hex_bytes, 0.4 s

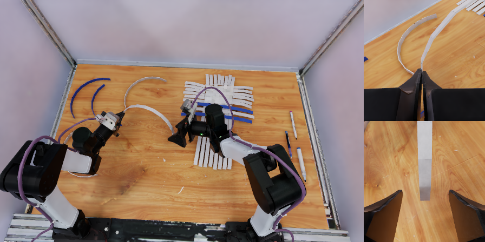R -31 778 305, -92 30 26, 36 35 86, 69. L -244 768 380, 51 6 86, 82 27 -51, 1. Camera 855, 0 91 41, 100 0 0

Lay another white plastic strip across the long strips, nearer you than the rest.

80180780D7FF80A7FB3E980F8048027EF81981DFFF
